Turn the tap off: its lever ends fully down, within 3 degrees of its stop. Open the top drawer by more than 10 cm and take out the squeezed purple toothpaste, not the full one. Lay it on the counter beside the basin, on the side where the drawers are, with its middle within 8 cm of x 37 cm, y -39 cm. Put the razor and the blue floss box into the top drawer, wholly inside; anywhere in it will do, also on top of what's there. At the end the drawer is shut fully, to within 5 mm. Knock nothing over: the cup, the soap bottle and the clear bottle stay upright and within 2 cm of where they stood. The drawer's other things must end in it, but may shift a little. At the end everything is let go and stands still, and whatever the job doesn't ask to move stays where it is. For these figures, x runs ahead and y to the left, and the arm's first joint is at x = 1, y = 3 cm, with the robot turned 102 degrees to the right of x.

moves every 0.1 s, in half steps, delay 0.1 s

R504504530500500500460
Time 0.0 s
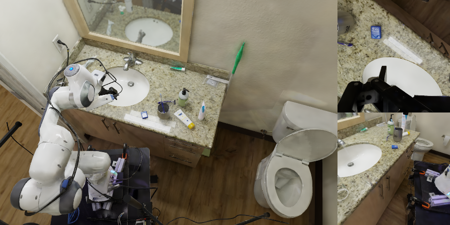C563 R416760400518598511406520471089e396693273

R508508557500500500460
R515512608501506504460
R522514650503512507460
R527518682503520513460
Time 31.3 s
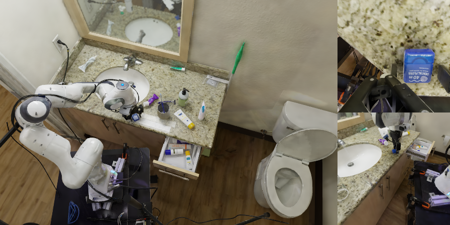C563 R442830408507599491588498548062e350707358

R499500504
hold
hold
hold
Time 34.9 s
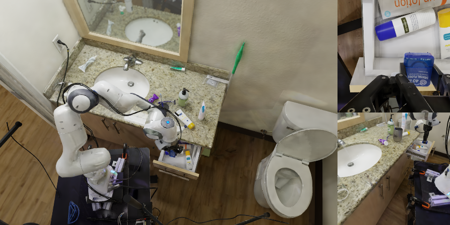C563 R506834347509598484596487476040e402706376

R558572480510500500490
R541564493508498500490
R526564504506498499490
R514568509
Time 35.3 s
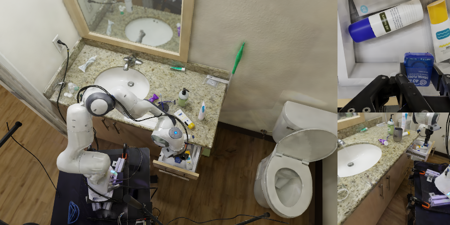C563 R514844342508599488596489474040e418710376

R511572507
R509576504
R510574500
R510570500
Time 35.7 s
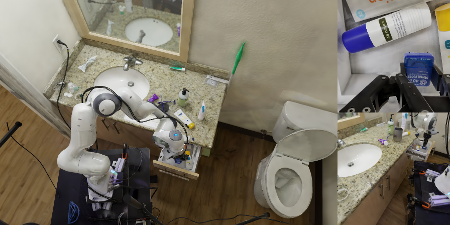C563 R514853343508599488596489474039e423715377

R512550501
R512532501
R512518503
R509510504
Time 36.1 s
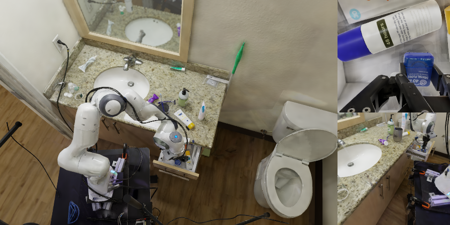C563 R514859342508599487596489474039e426719379

R507510504
R505510503
R506508501
R504506501
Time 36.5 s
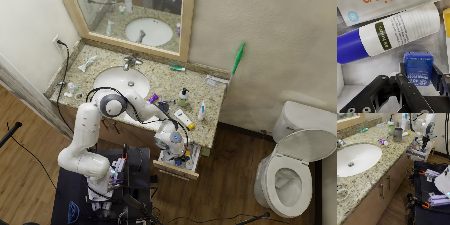C563 R515860343508599489596489474039e427720379

hold
hold
hold
hold
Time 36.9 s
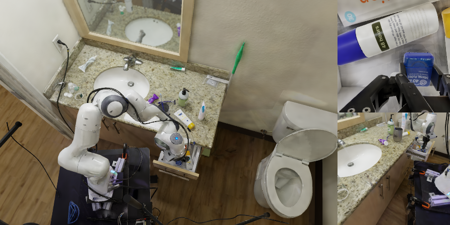C563 R516861343509599490596489474039e428720378

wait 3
R498498500498500500514
R498498500498500500510
R498498500498500500510
hold
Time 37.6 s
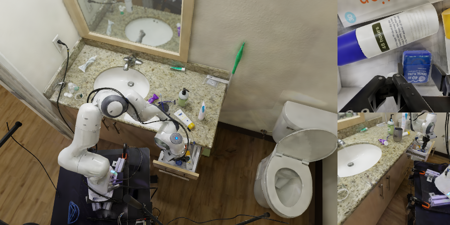C563 R516861343509599490596489474048e428720378

R498472500
R498444498
R496420499
R487406503501500504500
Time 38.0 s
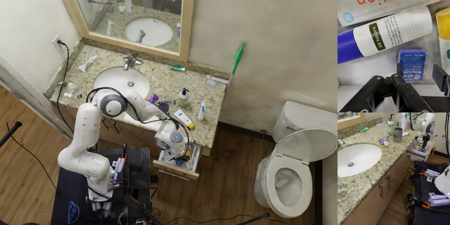C563 R518857343511599488596487476049e426719379

R473390527504492509500
R463376545505486513500
R455360574504472519500
R448350593505462524500
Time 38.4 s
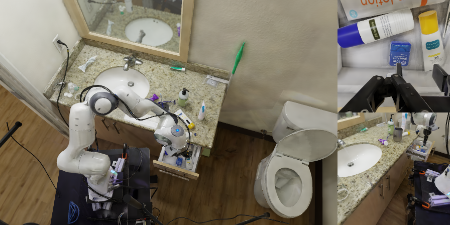C563 R519842345511598486598486484049e417712377

R443350608502450527500
R443352616501444531500
R446358623499436533500
R452362624498430534500
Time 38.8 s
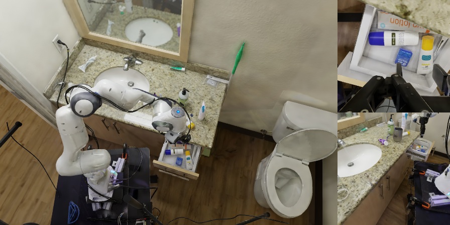C563 R514820362505599486599496511049e405702371

R454370623496424534500
R458374622496422536500
R460382622494420536500
R464390625492420535500
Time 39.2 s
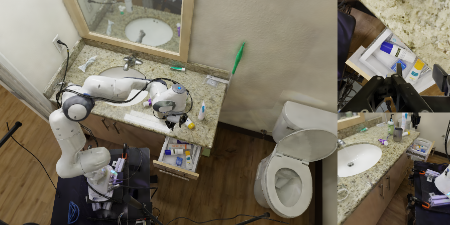C563 R508803383497598483587511548049e401697365

R468404632492418535500
R473414637491418533500
R480440643489420532500
R488464647485422529500
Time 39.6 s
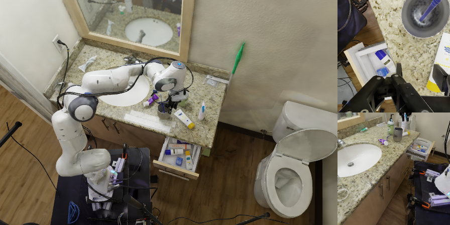C563 R502790406490597479557523579049e405698366

R499508641482426525500
R509546635479428522500
R506586618479436520500
R501612605481442520500
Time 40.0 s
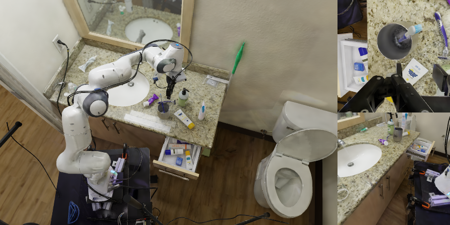C563 R499790429489595473520529593049e413708374

R487622567484452517500
R473622537486460515500
R471596510489472512500
R473572500494480507500
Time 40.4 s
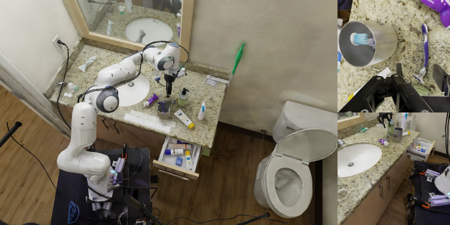C563 R495809441489592464494536593049e418722384

R487536495497488503500
R494514490498494502500
R496500489
R499498487
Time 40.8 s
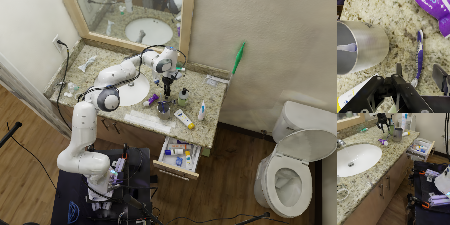C563 R493816442489592462487537592049e417725386

R499498487
R499498487
R498498489
R500496490
R500494492
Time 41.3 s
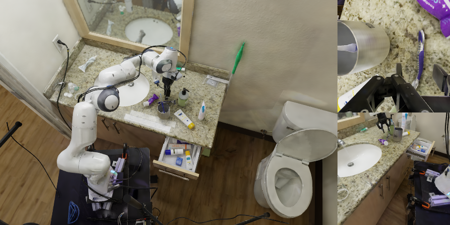C563 R493816441489592461487537592049e417725386

R499494494
R499494496
R498496498
hold
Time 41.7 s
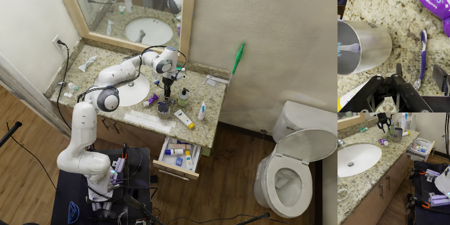C563 R493816440489591461487538592049e417724386

hold
hold
hold
hold
R499514504500498502486
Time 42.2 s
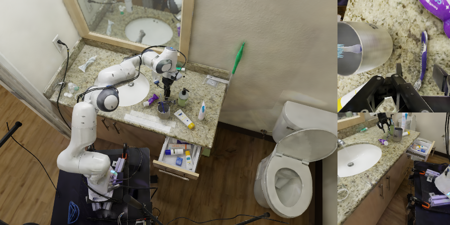C563 R493816440489591461487538592049e417724386

R498528508500494502486
R498548508500494502490
R501564506
R503570505
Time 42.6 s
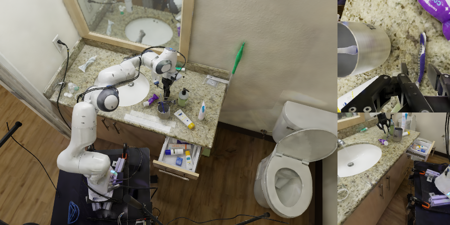C563 R492818441489591461485537592036e416724386

R505572503
R507554504
R507536506
R506520508
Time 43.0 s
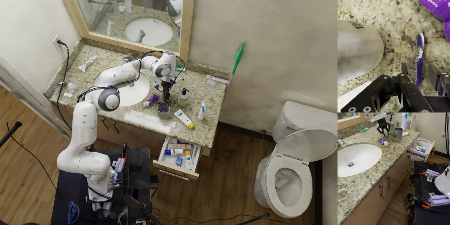C563 R491826440490591460484539591036e416727387

R506512508
R506510510
R504508509
R504506509
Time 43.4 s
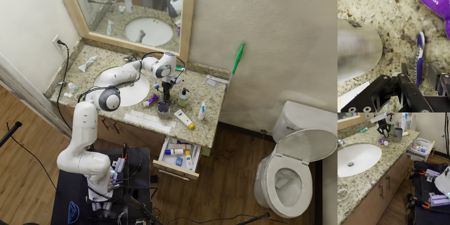C563 R492827440490591460484538591036e417728387

R502504509
R501502504
hold
hold
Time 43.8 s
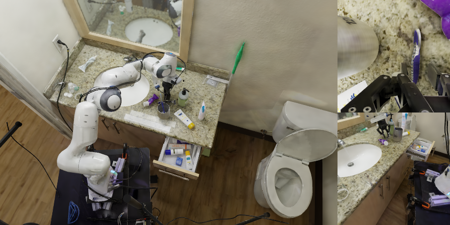C563 R492828441490591461484537591036e418729388

R498496498
R497496497
R497496497
R497496495
R497498495
R497498497
R498498498
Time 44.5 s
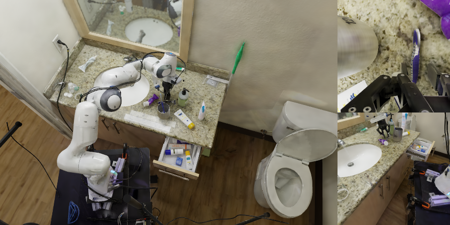C563 R492828441490591460484538591036e418729388

hold
hold
hold
R500498500500500500464
R500496500500500500464
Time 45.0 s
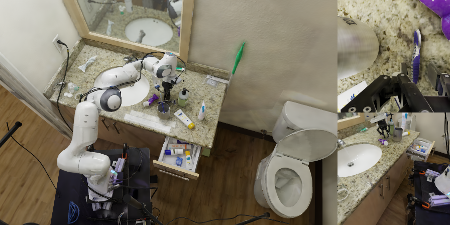C563 R492828441489591460484538591034e418729388

R500496500500500500468
R500498500500500500478
R500498498500500500489
hold
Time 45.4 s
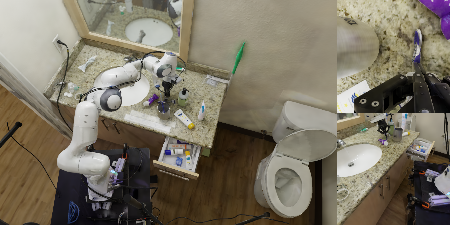C563 R492828441489591460484538591001e418729388

R498484498
R498466498
R493454505
R487446511
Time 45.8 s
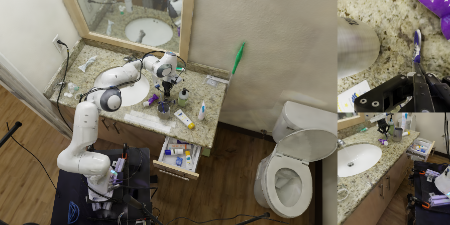C563 R492827441489591460484538591000e418729388

R481434520
R476426525
R468398534499502496500
R463376539501502496500
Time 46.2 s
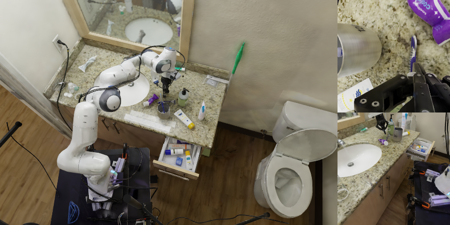C563 R489818445487591462483536592000e418726386

R469344528501504494500
R480324514504506493500
R502318480504506493500
R521320453506506493500
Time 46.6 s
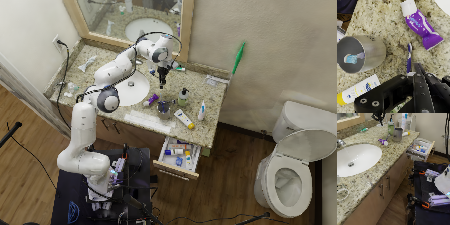C563 R485797449488592464482534592000e417721383

R540348415506508493500
R552376385507506495500
R555432355509504498500
R550480333510502500500
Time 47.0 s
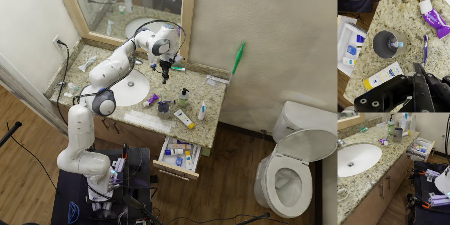C563 R492772439490594467486531594000e417709375

R541534327512500501500
R526570328514500501500
R510598334514498501500
R501612340515498499500
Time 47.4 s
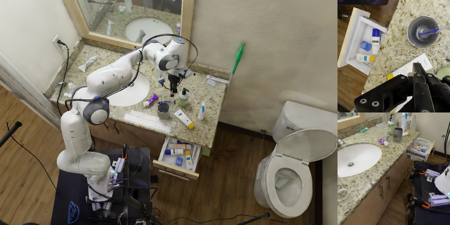C563 R504773414490595472489527596000e415697361

R493624349516496500500
R489628356517496498500
R485632364517496498500
R485634367517496498500
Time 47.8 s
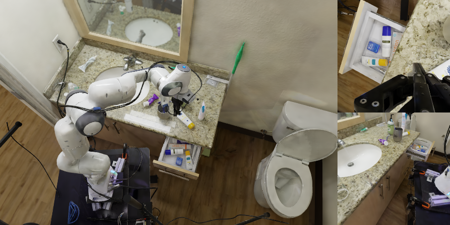C563 R507790391489597476491523597000e415690349

R483638373517496498500
R485640376517496498500
R485642382515498497500
R484644388515498497500
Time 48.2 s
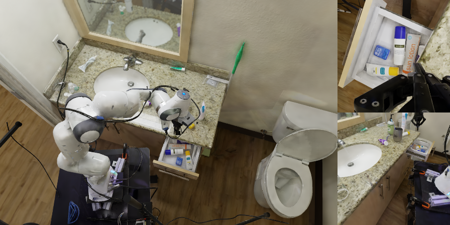C563 R508810370490598482490517598000e416688343

R489642395513500497500
R492644400509498496500
R496630419505498495500
R498616436501498494500
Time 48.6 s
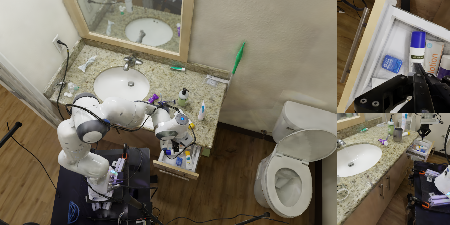C563 R506830354489599490491509599000e421690345

R500596463
R502584482
R503576495
R505574497
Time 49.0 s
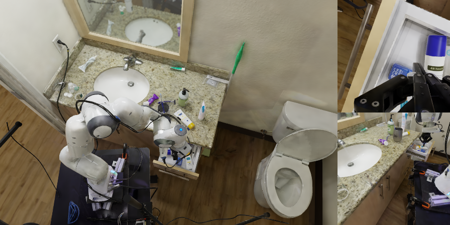C563 R505843349489599490491509599000e428696351

R507570495
R512566494
R514548493
R514530493
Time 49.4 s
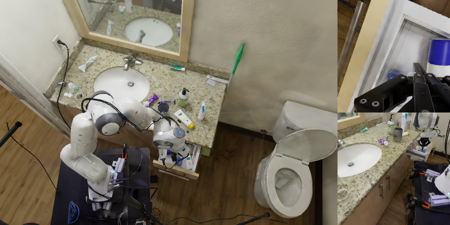C563 R504853349489599490491509599000e432700355

R513516495
R513506497
R511504498
R511504496
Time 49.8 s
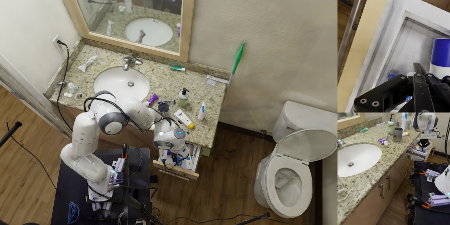C563 R504855348489599490491509599000e434702356

R507504495
R503504497
R500504498
hold
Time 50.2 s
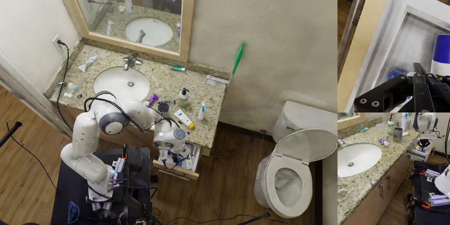C563 R506855348491599490490509599000e434703356

hold
hold
hold
hold
R498476500500500500522
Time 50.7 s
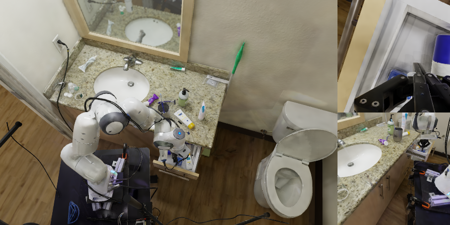C563 R506856348491599490490510599000e434703357

R498452500500500500522
R499424504500500500518
R495400511502500502509
R488368536
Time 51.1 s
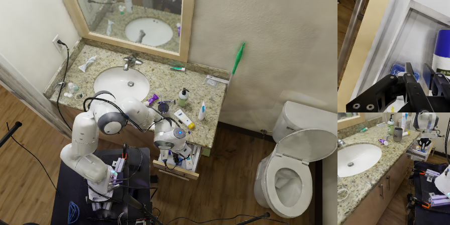C563 R508852348493599489489510599022e432701355

R485346558503504505500
R483332584501506504500
R483330603501506504500
R482338615501506504500
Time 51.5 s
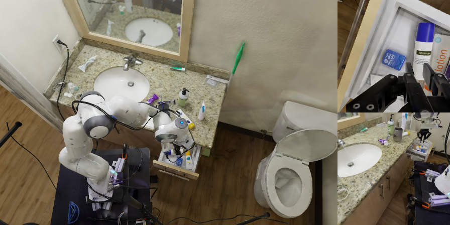C563 R509832356494599489488510599022e423693348

R484348619499506504500
R485360622496504501500
R489370624492504498500
R489382633491504496500
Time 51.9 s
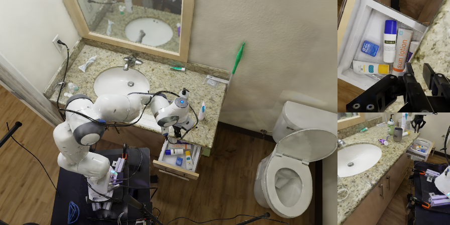C563 R509811377494600492487507599022e416687341

R489390639489502493500
R488406645489502493500
R492418648487502493500
R493450652485504493500
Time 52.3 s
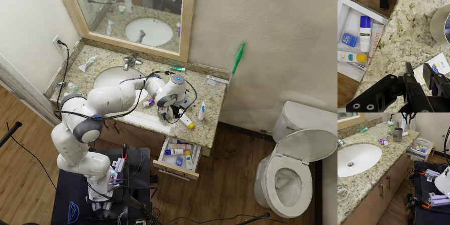C563 R507795400497600494485506599022e414688344

R490478662484504490500
R485524659483504492500
R482558652485504493500
R477588628485506495500
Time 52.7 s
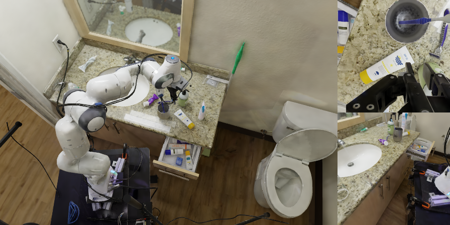C563 R504792425501600492484508598022e413693355

R478602608487506495500
R473600584489508495500
R471590567493508494500
R470566544495508495500
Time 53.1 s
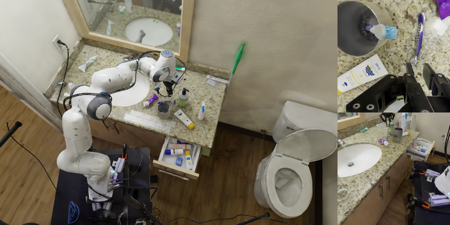C563 R498807441502599488483512598022e414702369

R469544530497506495500
R471526518497506497500
R471518510498508498500
R479510503498508498500
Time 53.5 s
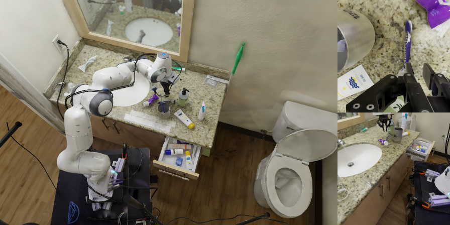C563 R494816445503599487483513598022e413707374

R485504501498508498500
R490500498498506498500
R492498498498506498500
R492498498498506498500
R492500498498506498500
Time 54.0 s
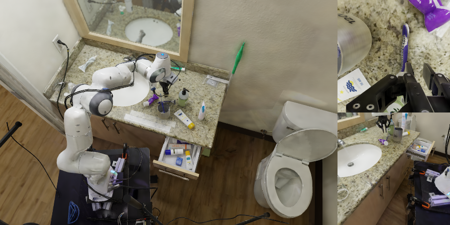C563 R492817446503599487484513598022e412707374

R493498496498506498500
R495498497
R497496495
R501496494
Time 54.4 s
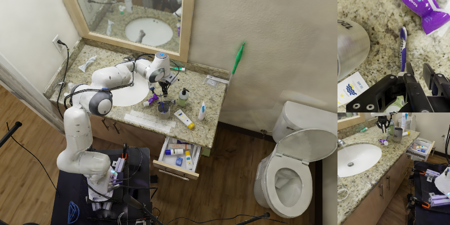C563 R491817447503599487486513598022e412707374

R504496493
R503496495
R501496496
R500496498
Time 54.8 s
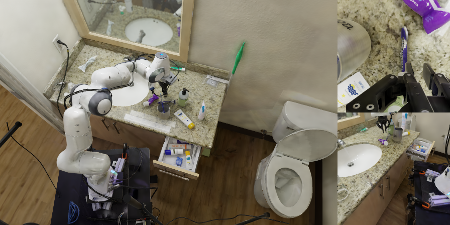C563 R491817446503599486487514598022e411707374

R498496498
hold
hold
hold
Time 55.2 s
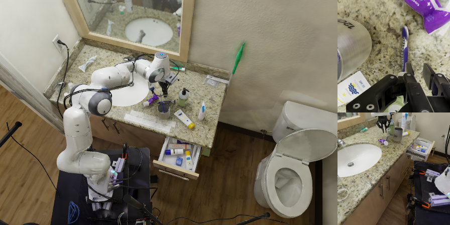C563 R491817446503599486487514598022e411706374

hold
hold
hold
R500512498500498500522
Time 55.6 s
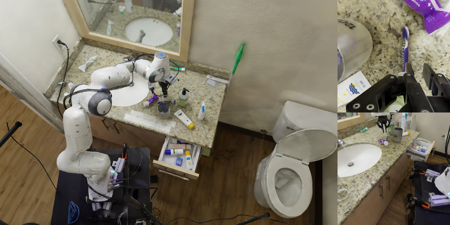C563 R491816446503599486487514598022e411706374

R501524494500496500522
R504534493500494500519
R504542493500492500509
R503550495500492500500
